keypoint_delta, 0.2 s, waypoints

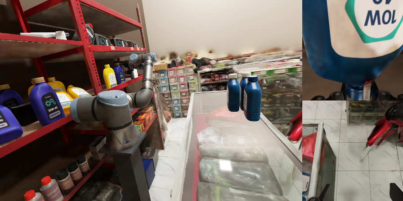R 742 -77 638, 17 88 44, 95 -2 -32, 88. L -350 -41 1436, -88 -26 39, -41 0 -91, 38. Camera 178, -4 27 96, 99 16 0

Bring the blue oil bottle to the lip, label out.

R500500500496500501504500499 L522503488514500532483500462
